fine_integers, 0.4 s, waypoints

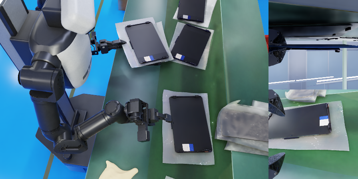R 478 -151 121, 53 18 -83, -84 -6 -55, 86. L 188 402 73, 94 35 0, 0 0 100, 3. Camera 404 -660 1242, -7 52 -85, 99 14 0
47799,-15108,12102,-19350,17297,-3847,8580,18790,40194,7287,10239,14692,14655,316

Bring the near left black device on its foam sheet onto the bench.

47816,-15110,12129,-19358,17298,-3860,8496,18952,40080,7687,10195,14542,14667,0
